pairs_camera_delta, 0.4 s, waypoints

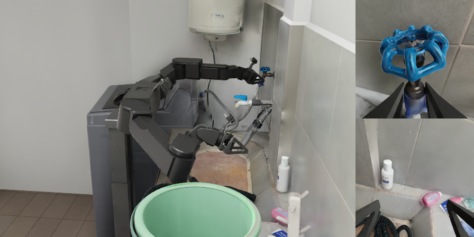R 248 114 1463, 93 36 1, -2 8 -100, 99. L 472 -219 2163, 93 23 28, 16 43 -89, 29. Base. Camera 834, 0 -94 -34

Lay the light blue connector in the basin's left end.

R: position x=+0 y=+0 z=+0 rotation rx=+0.0 ry=-0.1 rz=-0.2 grip=-1 | L: position x=-2 y=+7 z=+4 rotation rx=-3.8 ry=+11.2 rz=+5.2 grip=-29 | base forward=+0 left=+0 turn_left=+0.0
